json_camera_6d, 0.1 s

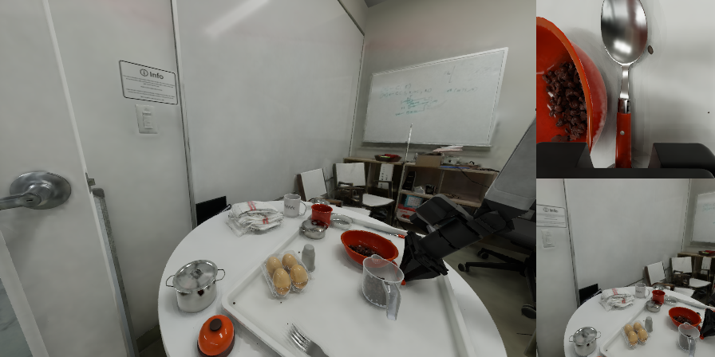R 369 268 490, -44 71 55, 78 60 -15, 14. Camera 400, 2 -97 -25
{"arm": {"position": [0.369, 0.268, 0.490], "rotation": [0.440, -0.363, 0.821, 0.783, 0.602, -0.154], "gripper": 0.014}}

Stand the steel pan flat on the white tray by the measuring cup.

{"arm": {"position": [0.370, 0.268, 0.490], "rotation": [0.444, -0.361, 0.820, 0.784, 0.599, -0.161], "gripper": 0.026}}
